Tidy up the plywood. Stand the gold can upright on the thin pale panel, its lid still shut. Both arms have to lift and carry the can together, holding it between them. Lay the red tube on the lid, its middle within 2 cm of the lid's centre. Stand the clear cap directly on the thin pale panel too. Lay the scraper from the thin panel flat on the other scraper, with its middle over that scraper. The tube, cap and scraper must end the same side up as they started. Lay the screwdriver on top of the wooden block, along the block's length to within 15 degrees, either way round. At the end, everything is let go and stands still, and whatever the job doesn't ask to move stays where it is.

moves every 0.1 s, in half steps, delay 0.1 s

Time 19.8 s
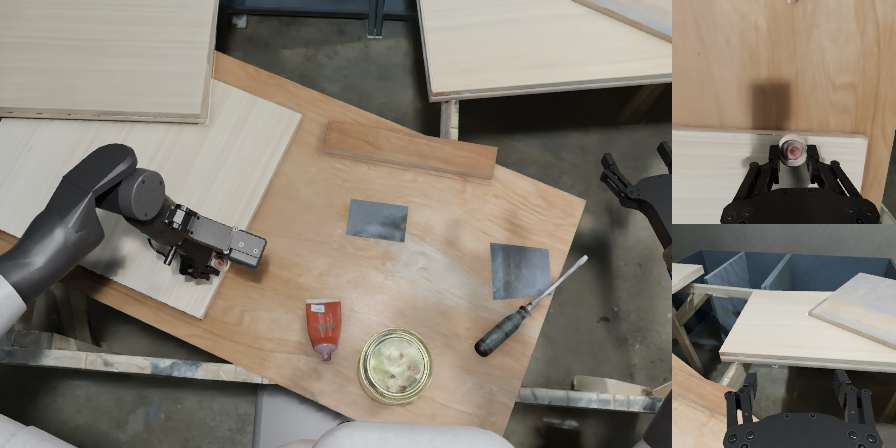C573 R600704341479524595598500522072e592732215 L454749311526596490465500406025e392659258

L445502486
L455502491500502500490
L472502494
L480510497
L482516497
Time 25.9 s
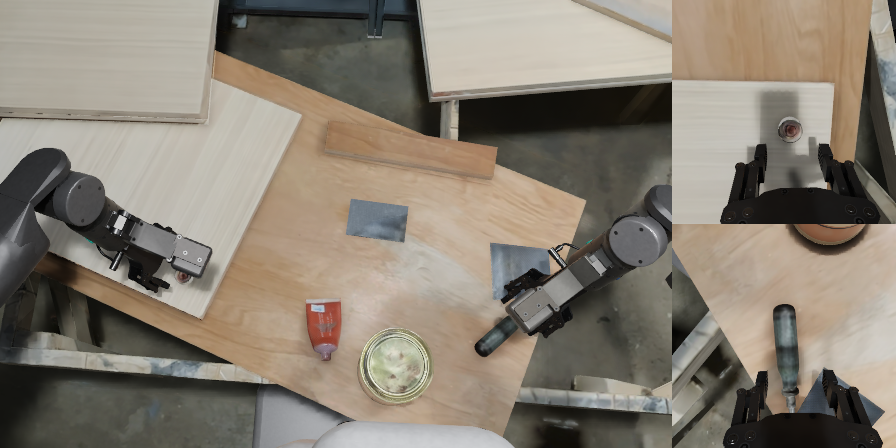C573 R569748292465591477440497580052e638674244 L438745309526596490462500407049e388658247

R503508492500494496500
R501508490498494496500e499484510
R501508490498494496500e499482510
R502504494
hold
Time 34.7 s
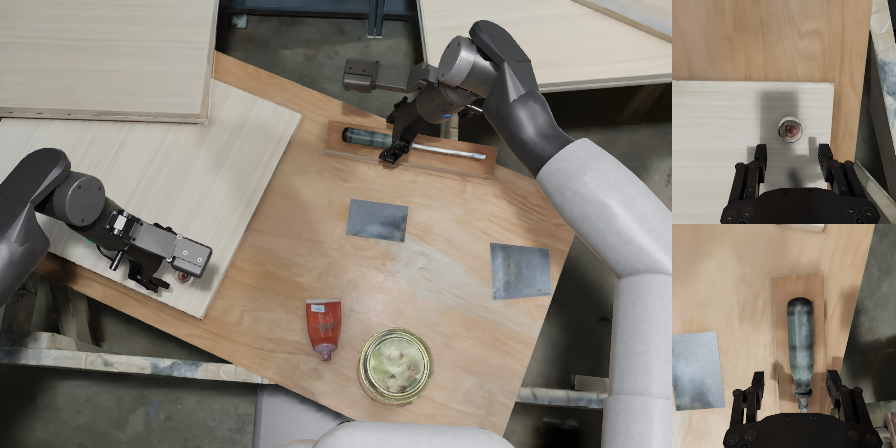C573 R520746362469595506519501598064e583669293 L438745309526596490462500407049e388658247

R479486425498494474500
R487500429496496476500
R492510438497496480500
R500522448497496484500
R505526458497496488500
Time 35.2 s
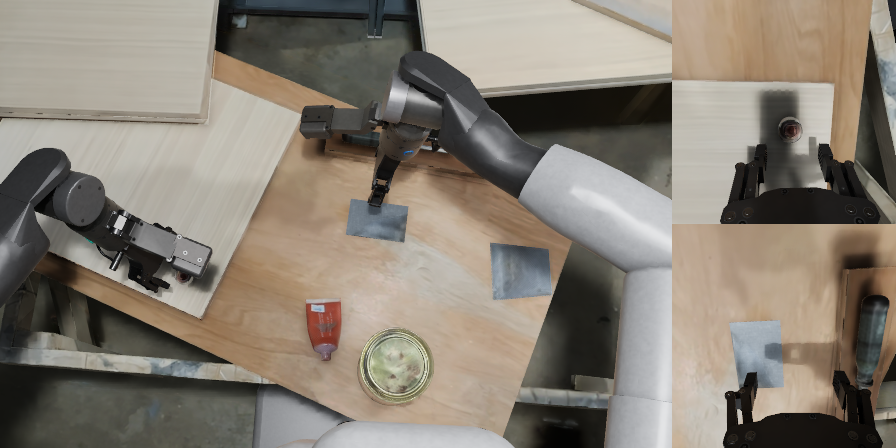C573 R516744344490599502516500599072e582662294 L438745309526596490462500407049e388658247

R502522466497496492500
R502518472499498492500
R501510484
R501510486
R501510486498500496500e496490500
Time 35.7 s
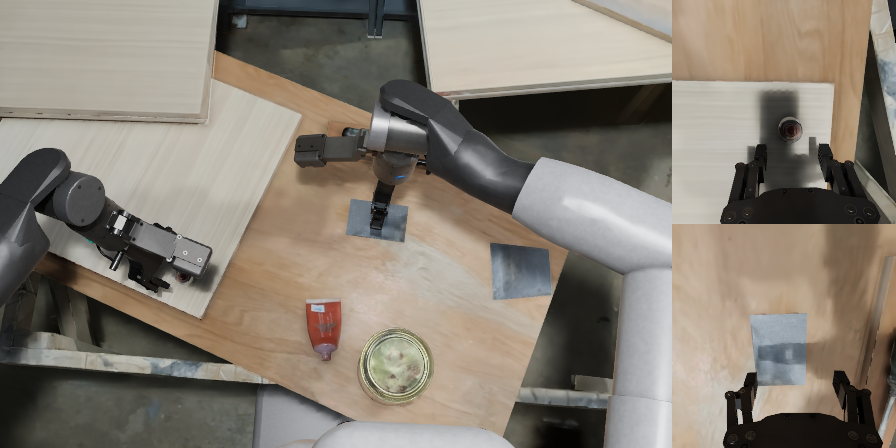C573 R517748338496600501514500599072e582663294 L438745309526596490462500407049e388658247

R501510484e492486501
R501506490
R503508490500498496500
R501508486
R499506488
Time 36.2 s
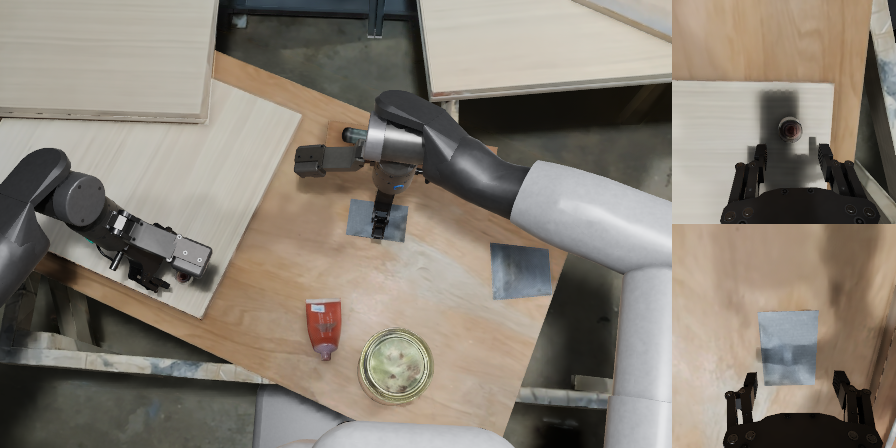C573 R518751335499600500514500599072e582662294 L438745309526596490462500407049e388658247

R500504494
Re494490500
Re492488501
hold
hold
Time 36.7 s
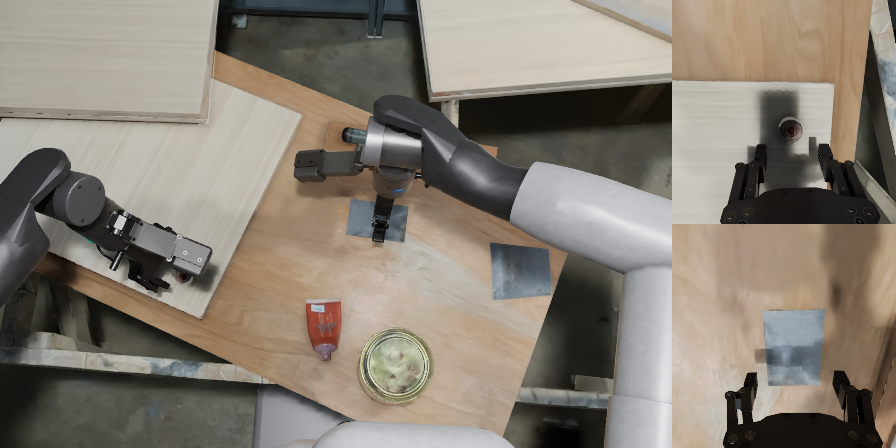C573 R518751334500600500514500599072e582661294 L438745309526596490462500407049e388658247

hold
hold
hold
hold
hold
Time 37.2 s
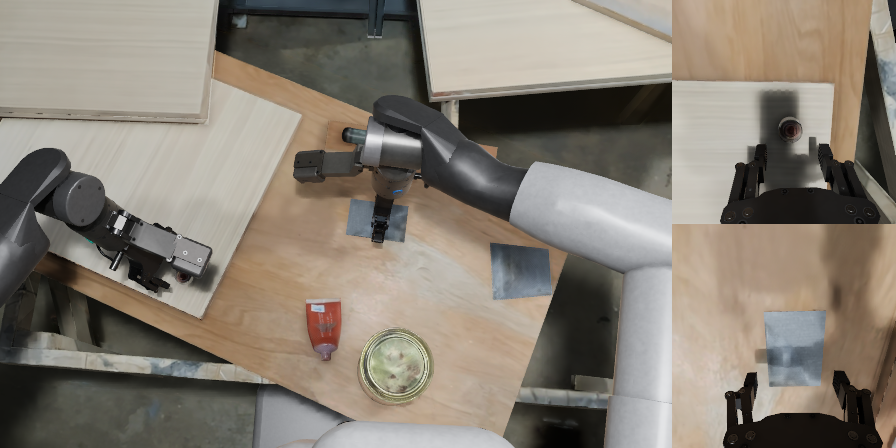C573 R518751333499600500514500599072e581661294 L438745309526596490462500407049e388658247

hold
hold
R498520500
R496542502
R498550498
R502544498
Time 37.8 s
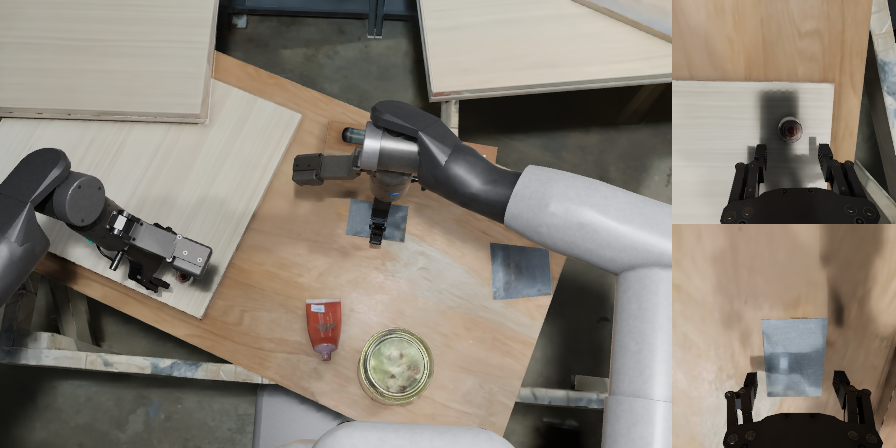C573 R517756334499600500514500599072e580663294 L438745309526596490462500407049e388658247

R502530500e488508501
R502520500e488498501
R504508502500500496484
R502502502500500498484
R502502502500500500490
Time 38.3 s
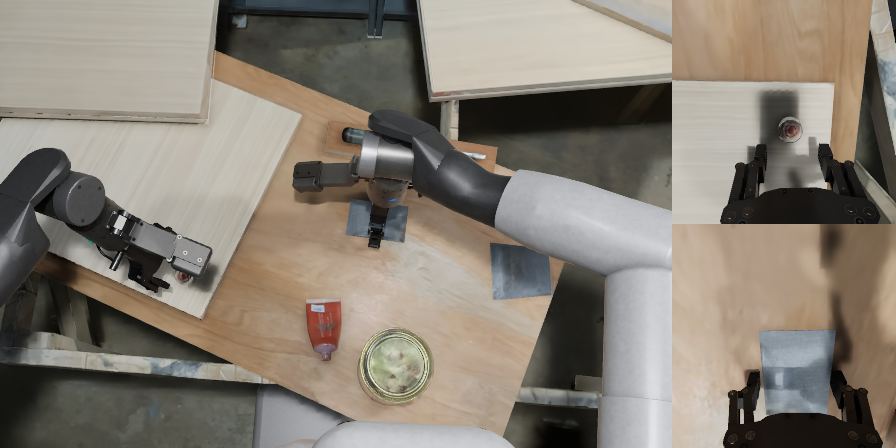C573 R517761333500600499514501599065e578665294 L438745309526596490462500407049e388658247

R504502502500500500493
R504502500500500498493
R504502500500500498493
R504498500
R504492500
R502478500
R498462500
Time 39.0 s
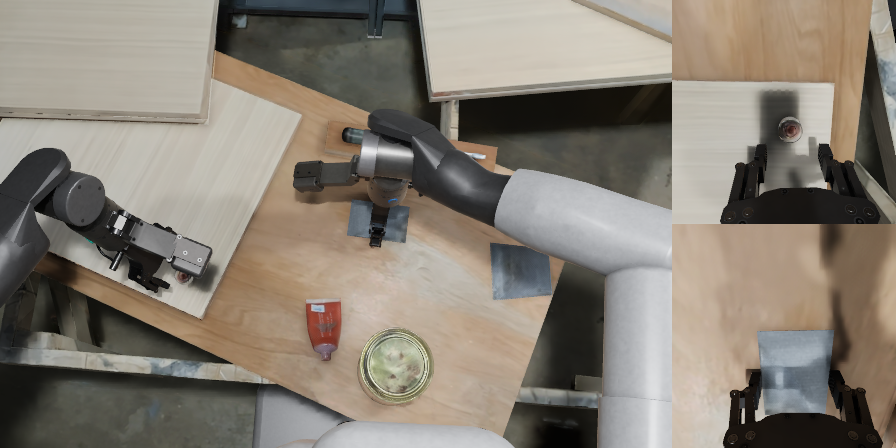C573 R518761333501600499513501599064e578664294 L438745309526596490462500407049e388658247

R498456500
R496454500
R496472500
R496488500
R498496496
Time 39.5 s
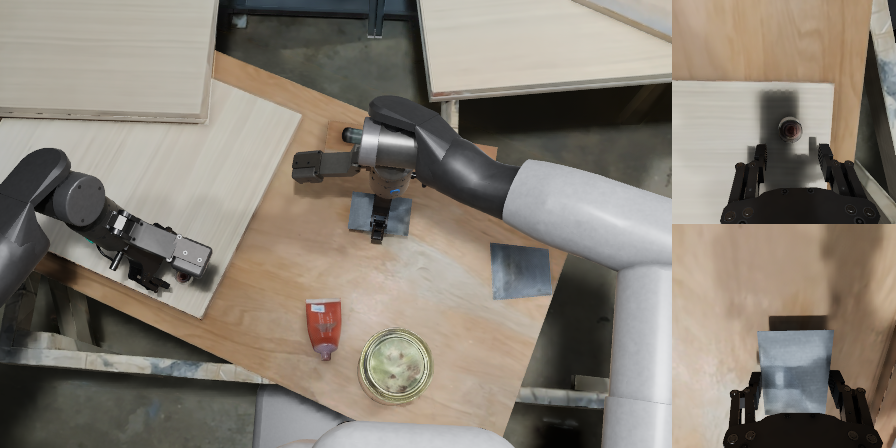C573 R518753334501600500513500599064e579659294 L438745309526596490462500407049e388658247

R498496496
R498496498
hold
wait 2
R520500495
R541502491
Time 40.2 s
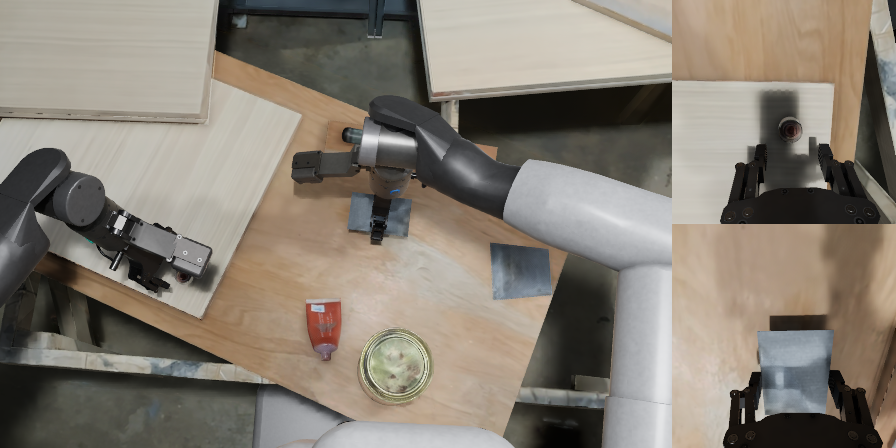C573 R518752333501600499513501599064e581659294 L438745309526596490462500407049e388658247

R561502490
R567502485502496500490
R565502488
R565504484500496500504e551474481
R569504481e551472477
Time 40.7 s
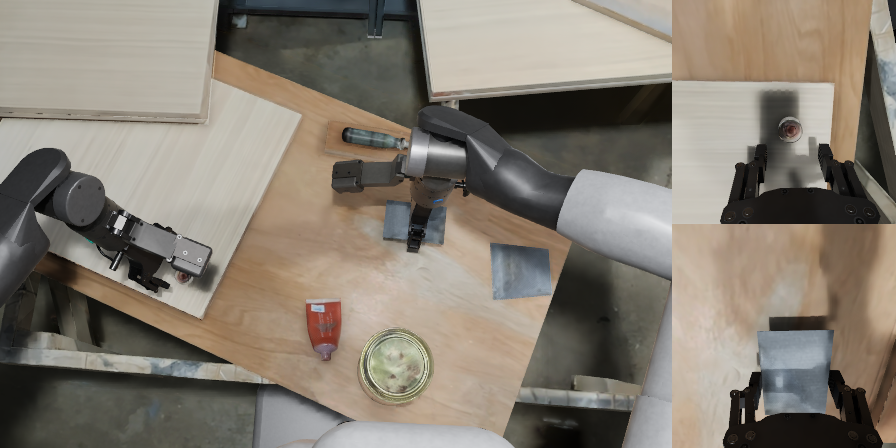C573 R533753330500600499512501599063e594656290 L438745309526596490462500407049e388658247

R573502481500498498490
R571504477
R568504473500496500504
R568504473
R566506469500498500490
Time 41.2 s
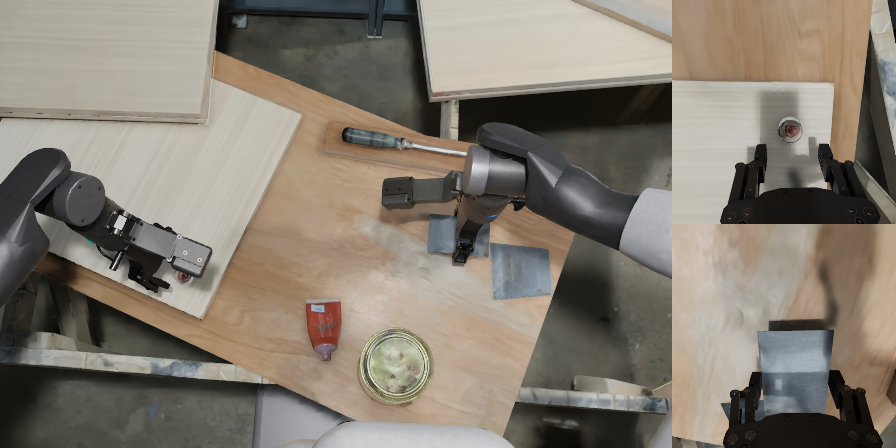C573 R551753324500600499510501600063e608652283 L438745309526596490462500407049e388658247

R564506466
R564506466500496500504
R560506468
R554506468500498498490
R544504473
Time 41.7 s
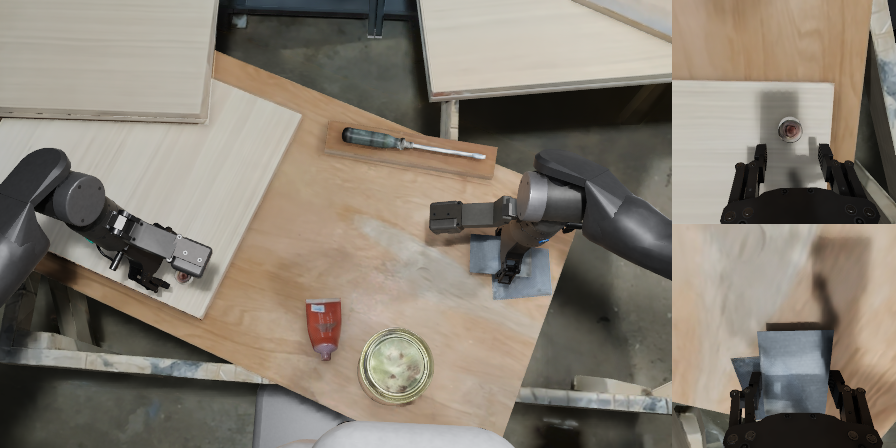C573 R566754317500600500508500600063e619650274 L438745309526596490462500407049e388658247

R535504478500498500504
R523504484
R513510491500498500490
R510516495e511522491
R510518493500500500504e513526491
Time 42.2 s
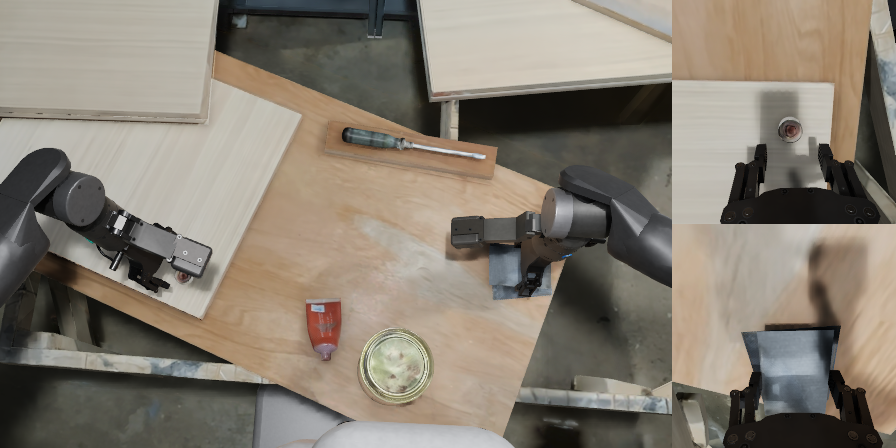C573 R574756312500600500507500600063e625649268 L438745309526596490462500407049e388658247

R505516492
R506514496500500500490
R504510498
R502512498500498500504
R502516500
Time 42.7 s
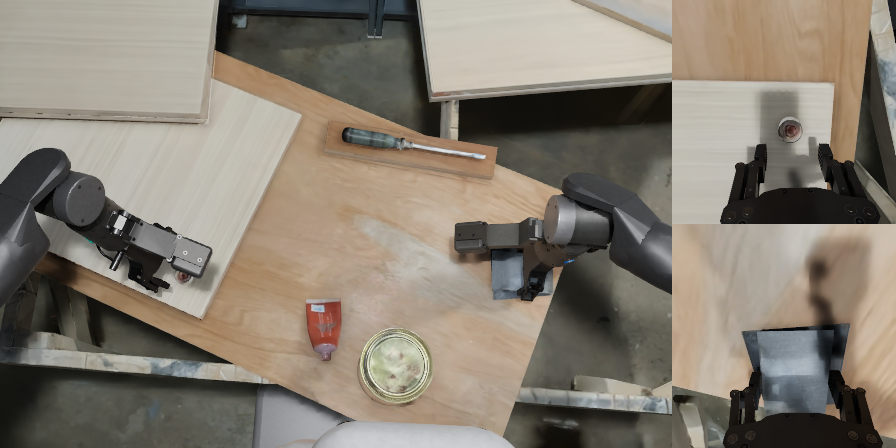C573 R575759311500600500507500600063e626653266 L438745309526596490462500407049e388658247

R502514500500500500490
R502506500
R502502500500500500504e504510498
Re502510498
R500504500500500500490
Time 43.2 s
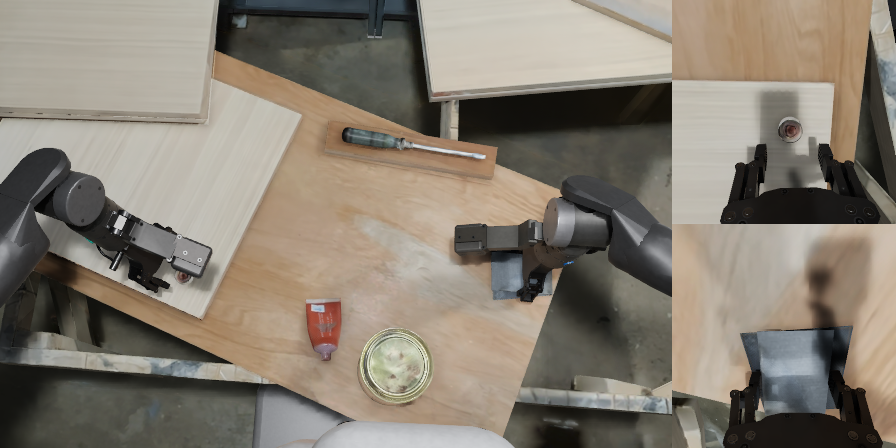C573 R575760311500600500507500600063e627654266 L438745309526596490462500407049e388658247

hold
R500502500500500500504
R500500500500500500514
R500500500500500500510
R502500500500500500507
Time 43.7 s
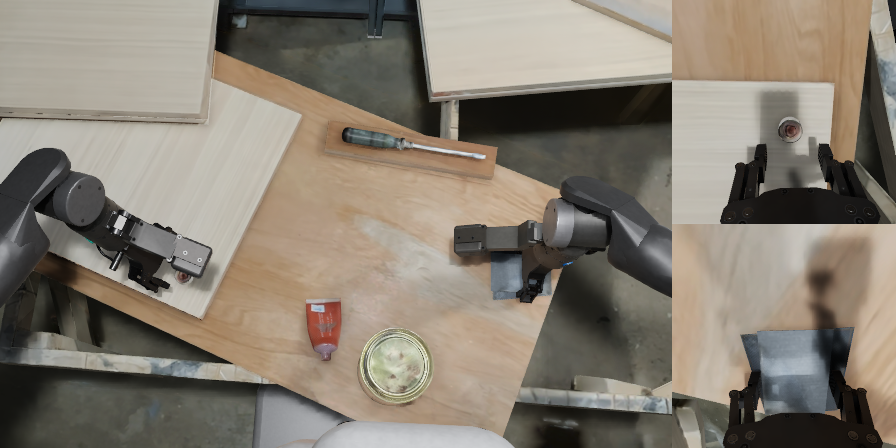C573 R575761311500600500507500600068e627655266 L438745309526596490462500407049e388658247

hold
hold
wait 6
R498478500 L522496497500498494500
R498454500 L542492493497496488500
R492454497501496510500 L559488490497494482500
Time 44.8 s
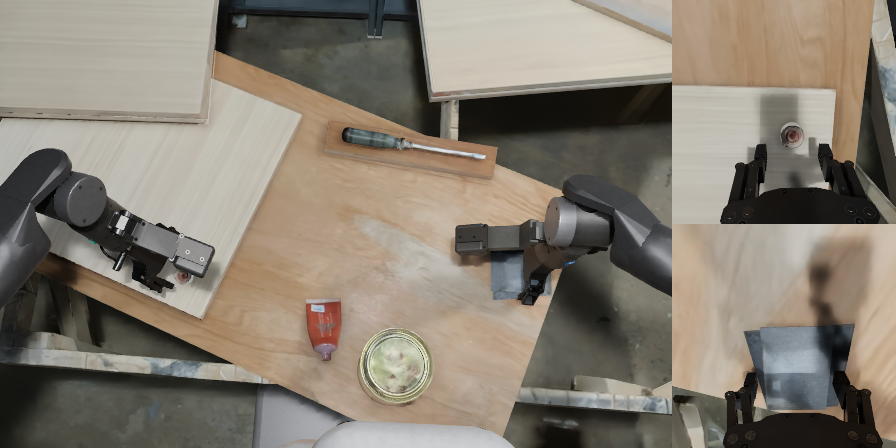C573 R575758311500600499507501600072e628654265 L441745308529595490463501407049e388658247

R487464489501494520500 L567486489499492480500
R487472485501494520500 L563488490499492482500
R485480485501494520500 L563488488499492482523
R485486485499492522500 L567488485499492480523
R487490483500492524500 L569488481497492478514
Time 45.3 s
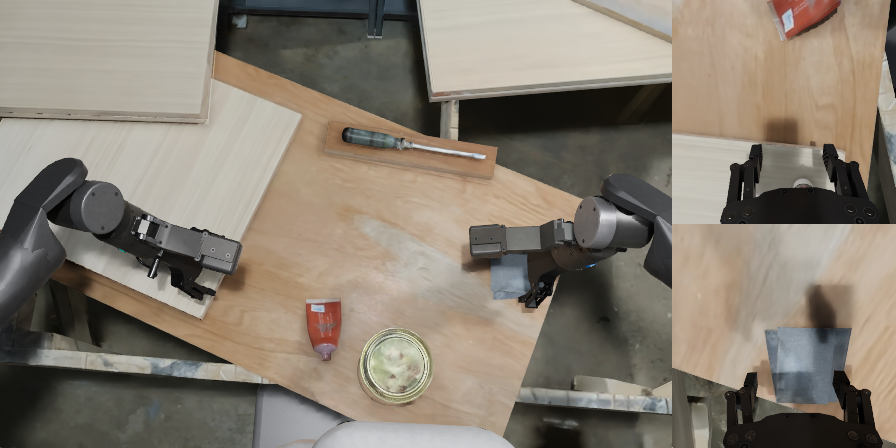C573 R572751308483599499501501600072e633653256 L459741306546588491471506405064e388658247

R493494490501498514500e514516475 L539494487497496488500
R491494489501498512500 L537496483499496486500
R483490483499492520500 L555492478499494478500
R485490483499492522500 L560492470497494478500
R485492483500494524500 L558492464497494478500
